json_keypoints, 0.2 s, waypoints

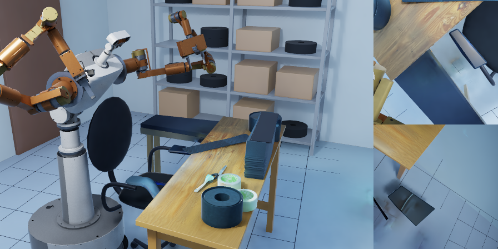R 295 -524 496, 57 -4 -82, 47 -80 36, 84. L 362 454 424, 30 1 -95, -63 -74 -21, 84. Camera 1075 -1678 875, -32 88 -34, 94 34 0
{"right": {"points": [227.4, -519.2, 594.9, 270.8, -481.9, 477.4, 319.8, -565.1, 514.7]}, "left": {"points": [325.7, 452.2, 538.2, 329.2, 415.0, 412.9, 394.8, 492.2, 434.7]}}

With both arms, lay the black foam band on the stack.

{"right": {"points": [251.2, -510.4, 604.7, 300.7, -484.9, 486.5, 345.1, -566.2, 533.0]}, "left": {"points": [325.6, 452.2, 538.4, 329.1, 415.0, 413.2, 394.8, 492.2, 435.0]}}
